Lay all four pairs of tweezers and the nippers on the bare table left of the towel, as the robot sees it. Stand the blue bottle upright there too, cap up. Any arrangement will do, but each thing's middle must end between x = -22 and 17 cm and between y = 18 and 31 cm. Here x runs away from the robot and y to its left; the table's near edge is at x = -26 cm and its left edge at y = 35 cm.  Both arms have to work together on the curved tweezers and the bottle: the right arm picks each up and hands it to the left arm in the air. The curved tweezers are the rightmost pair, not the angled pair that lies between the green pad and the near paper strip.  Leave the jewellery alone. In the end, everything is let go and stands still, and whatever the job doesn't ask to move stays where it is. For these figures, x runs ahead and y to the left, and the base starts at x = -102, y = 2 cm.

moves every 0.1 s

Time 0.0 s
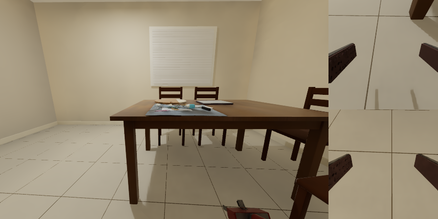C511 R600678387499565576600501500094e604642261 L398695369499566575600501500094e394645243 E500512

R500493500e500493500 L500493500e500493500 B500500497
R502484501e501486501 L501483502e500486501
R502480501e501482501 L501479502e500482501
R501481501e500481501 L501480502e500482501
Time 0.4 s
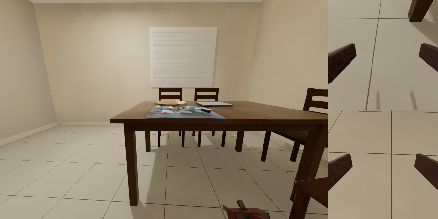C511 R601675385499565576600501500094e605639260 L400692368499566575600501500094e396642242 E500512

R501481501e500481501 L501481502e500482501
R501481501e500482501 L501481501e500482501
R501480501e500482501 L501480501e501482500
R501480501e500482501 L501480502e501482501
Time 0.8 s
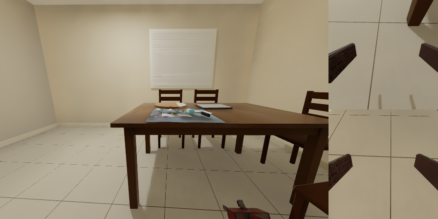C512 R603677387498565576600501501094e609641261 L402694366498567575600502501094e400644240 E500512

R501481501e501482500 L501480502e500482501
R501481501e501482500 L501480501e500482501
R502481500e500482500 L501480501e500482500
R502481500e500482500 L501481501e500482501
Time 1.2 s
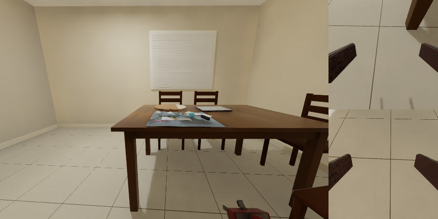C512 R601681385501565576600501498094e603645259 L399698370500567575600502498094e393648245 E500512

R501481501e500482501 L500480502e500482501
R501481501e500482501 L501480502e500482501
R501481501e501481501 L501480501e500482501
R501481501e501481501 L500480501e500482500
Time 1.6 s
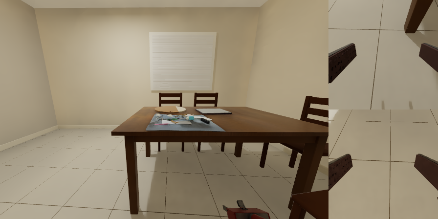C511 R603677386498565576600501501094e609641261 L401694366498567575600501501094e399644240 E500512

R501480501e500482501 L501480502e500482501
R501481501e500482500 L501481502e500482501
R501481501e500482500 L501481501e501482501
R501480500e500482500 L501480501e501482501
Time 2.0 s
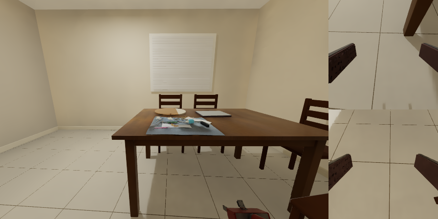C512 R601678386499565576600501500094e605641260 L399695368499567575600501500094e395644243 E500512

R502481500e501482500 L501480502e500482501
R501481501e501482501 L501481502e500482501
R501481501e500482501 L501480501e500482501
R501481501e500482501 L500480501e500482500
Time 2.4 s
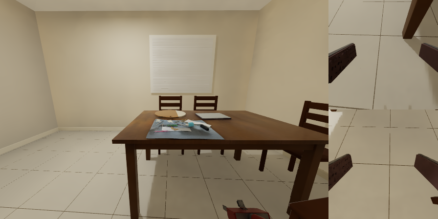C512 R599680387500564576600501499094e602644261 L397697371500567575600501499094e392647245 E500512

R501481501e500482501 L500480501e500482501
R501481501e501482500 L501480501e500482501
R502481501e501482500 L501480502e500482501
R502480501e500482500 L501480502e500482501
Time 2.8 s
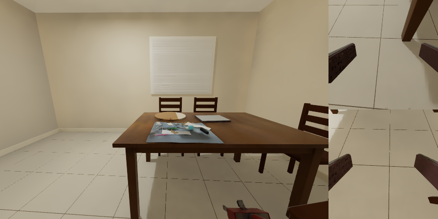C512 R600678385500565576600501499094e604642259 L399695368499566575600502499094e395645242 E500512

R501481500e500482500 L501481502e500482501
R501481500e500482500 L501481501e500482501
R501481501e500482501 L501480501e501482500
R501481501e501481501 L501480502e501482501
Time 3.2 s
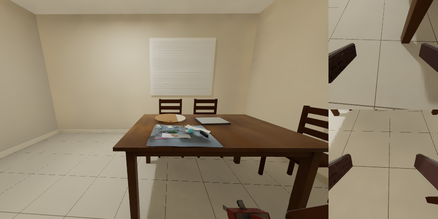C512 R603676385499565576600501500094e607640259 L401693367499566575600501500094e397643242 E500512

R501481501e501481501 L501480502e500482501
R501481501e500482501 L501480501e500482501
R501480501e500482501 L501480501e500482501
R501481501e500482500 L501480502e500482501
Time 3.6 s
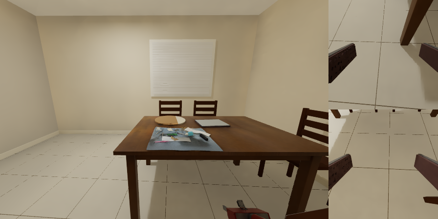C511 R603676385499565576600501500094e607640260 L401693367499566575600502500094e397643242 E500512

R502481501e500482500 L500481502e500482501
R502481500e501482500 L500481501e500482501
R501481501e501482500 L501480501e500482500
R501480501e500482501 L501480502e500482501
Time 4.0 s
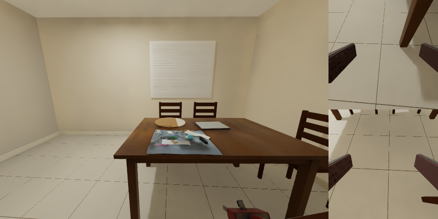C511 R604676386499565576600501501094e610640260 L403693366499566575600502501094e400643241 E500512

R501480501e500482500 L501480502e500482501
R501481501e501482500 L501481501e501482500
R501481500e501482500 L501481501e501482500
R501481500e500482500 L501480501e500482501
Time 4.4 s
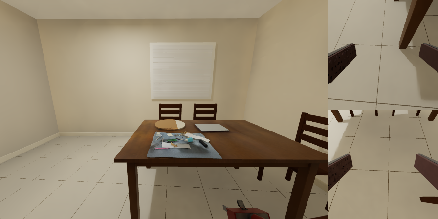C511 R603678387499565576600501500094e607642261 L401695369499566575600502500094e397645244 E500512

R501481501e500482501 L501480501e500482501
R501481501e500482501 L501480502e500482501
R501481501e500482501 L501480502e500482501
R502481501e501482500 L501480501e500482501
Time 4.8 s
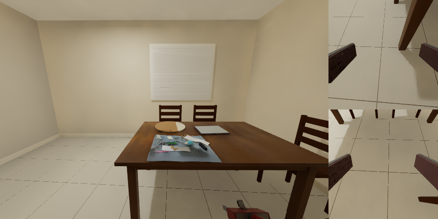C512 R601678385500565576600501499094e605642259 L399695368499566575600502499094e395645242 E500512

R502481501e501482500 L501481501e500482500
R501481500e500482500 L501481501e500482501
R500481500e500482500 L501480502e500482501
R500481501e500482500 L500480502e500482501
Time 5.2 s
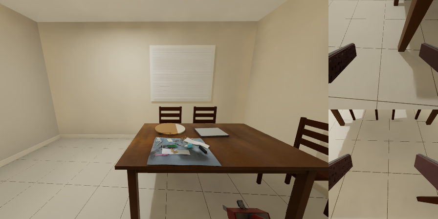C512 R604676389499565576600501500094e609640263 L403693371499566575600501500094e399643246 E500512

R501481501e500482500 L500480501e500482501
R501482500e500482500 L501480501e501482500
R500482500e500482500 L501481502e501482501
R501481500e500482500 L501481502e500482501
